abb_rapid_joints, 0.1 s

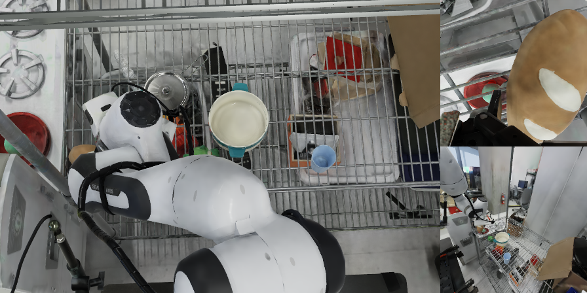R joints 1 51 26 -104 -1 157 -57, 568 340 31, -4 33 -94, -97 22 12, 88. Camera 218 92 1430, 27 0 -96, 0 -100 0
MoveAbsJ [1.1,51.3,26.3,-104.5,-1.4,156.9,-57.1], vmax, fine, tool0;
g_MoveTo 88.0;

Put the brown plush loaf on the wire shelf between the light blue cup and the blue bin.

MoveAbsJ [4.1,53.2,23.8,-101.9,-2.3,157.3,-54.7], vmax, fine, tool0;
g_MoveTo 48.4;
